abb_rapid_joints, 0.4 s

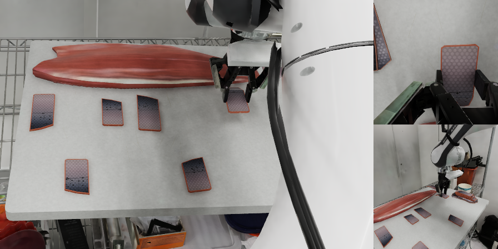R joints -3 54 -9 -79 8 134 -13, 724 -121 89, 1 -2 -100, 1 100 -2, 45. Camera -126 180 744, 74 -18 -64, -13 -98 13
MoveAbsJ [-2.5,54.2,-8.8,-79.2,8.0,134.0,-13.1], vmax, fine, tool0;
g_MoveTo 45.4;

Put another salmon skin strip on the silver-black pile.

MoveAbsJ [-7.2,46.8,-8.8,-88.8,8.4,135.1,-19.7], vmax, fine, tool0;
g_MoveTo 5.4;
